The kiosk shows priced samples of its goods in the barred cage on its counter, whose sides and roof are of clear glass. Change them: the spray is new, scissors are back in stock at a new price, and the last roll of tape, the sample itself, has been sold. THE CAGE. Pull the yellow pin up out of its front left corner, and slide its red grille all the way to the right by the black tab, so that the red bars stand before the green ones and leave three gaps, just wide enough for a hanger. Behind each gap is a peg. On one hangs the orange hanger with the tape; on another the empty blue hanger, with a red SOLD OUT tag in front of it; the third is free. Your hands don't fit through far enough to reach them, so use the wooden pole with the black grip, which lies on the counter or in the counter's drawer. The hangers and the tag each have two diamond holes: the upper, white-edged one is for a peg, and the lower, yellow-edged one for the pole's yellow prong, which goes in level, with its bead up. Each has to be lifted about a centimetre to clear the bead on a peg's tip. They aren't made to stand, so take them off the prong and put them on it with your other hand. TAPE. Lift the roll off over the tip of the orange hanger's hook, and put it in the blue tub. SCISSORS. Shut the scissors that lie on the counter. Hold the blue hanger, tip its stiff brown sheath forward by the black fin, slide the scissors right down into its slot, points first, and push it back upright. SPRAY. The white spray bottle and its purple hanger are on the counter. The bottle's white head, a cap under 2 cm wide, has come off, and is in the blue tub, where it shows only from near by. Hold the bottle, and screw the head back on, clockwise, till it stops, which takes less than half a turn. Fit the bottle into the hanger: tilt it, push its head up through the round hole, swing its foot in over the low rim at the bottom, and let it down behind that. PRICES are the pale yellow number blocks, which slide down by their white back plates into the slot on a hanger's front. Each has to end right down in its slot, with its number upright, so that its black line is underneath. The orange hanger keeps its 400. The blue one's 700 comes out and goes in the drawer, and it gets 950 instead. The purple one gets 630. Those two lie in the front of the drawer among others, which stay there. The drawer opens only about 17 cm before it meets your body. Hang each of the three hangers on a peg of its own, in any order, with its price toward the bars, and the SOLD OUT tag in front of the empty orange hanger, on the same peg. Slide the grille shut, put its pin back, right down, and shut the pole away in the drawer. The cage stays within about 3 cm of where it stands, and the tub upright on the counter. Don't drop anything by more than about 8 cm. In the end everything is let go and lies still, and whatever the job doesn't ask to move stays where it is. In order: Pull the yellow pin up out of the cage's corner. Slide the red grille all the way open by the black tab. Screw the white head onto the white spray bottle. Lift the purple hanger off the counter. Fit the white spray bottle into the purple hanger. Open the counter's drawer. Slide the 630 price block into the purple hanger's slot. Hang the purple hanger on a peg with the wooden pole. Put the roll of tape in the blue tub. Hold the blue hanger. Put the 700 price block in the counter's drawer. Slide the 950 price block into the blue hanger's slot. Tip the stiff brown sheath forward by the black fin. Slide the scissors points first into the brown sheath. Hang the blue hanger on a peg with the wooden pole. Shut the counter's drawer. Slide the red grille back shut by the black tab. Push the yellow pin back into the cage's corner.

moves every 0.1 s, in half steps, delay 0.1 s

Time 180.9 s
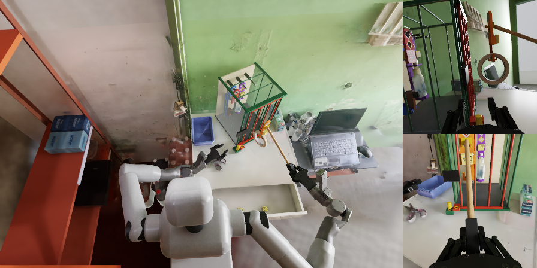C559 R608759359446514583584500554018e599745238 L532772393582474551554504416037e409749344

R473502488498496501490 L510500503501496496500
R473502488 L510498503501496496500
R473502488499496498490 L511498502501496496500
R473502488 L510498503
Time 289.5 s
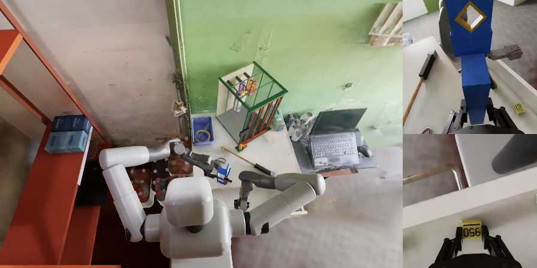C559 R552837320494594467402500518029e610720321 L521774352583545467459508409030e406701340

R501500502500500500472
R501488502
R501476502
R499476503
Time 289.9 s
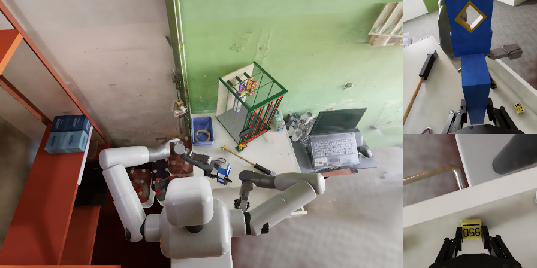C559 R553835320495594467402501518029e610719320 L521774352583545467459508409030e406701340

R499474503
R501472502
R499472504
R499484503
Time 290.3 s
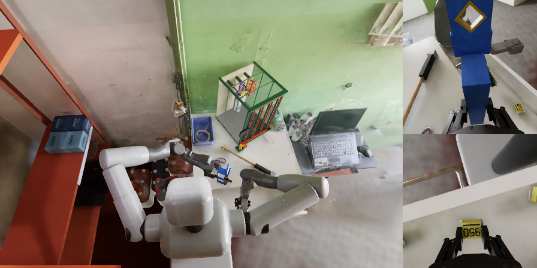C559 R553829321495594467402501518029e612718317 L521774352583545467459508409030e406701340

R499494503
hold
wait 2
L496502499495500504490
L493504498487500506490
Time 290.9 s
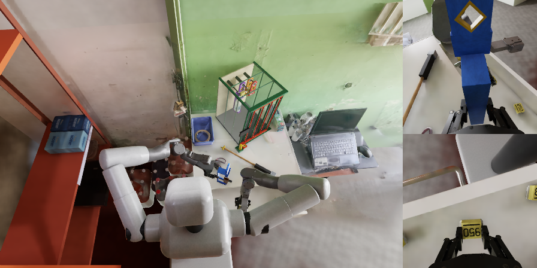C559 R553829321494594467402501518029e612718316 L521774352582545466459506409030e406701340

L489506498478498510490
L484510495470496512490
L481512494467496513490e494526508
L479514494467496513490e495530510
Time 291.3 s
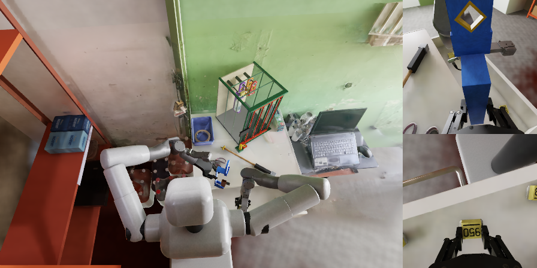C559 R553829321494594467402501518029e612718316 L518775350580545459460488409030e407703341

L484508495466496512490
L484508495468496513490
L489508498480498509490
L489508499484498508490
